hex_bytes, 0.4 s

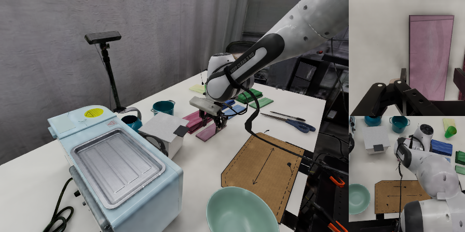R 171 501 654, -1 100 0, -68 -1 73, 68. Camera 523, 0 55 84, 100 0 0

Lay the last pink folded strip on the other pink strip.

7EC7443DC7F98058033B3
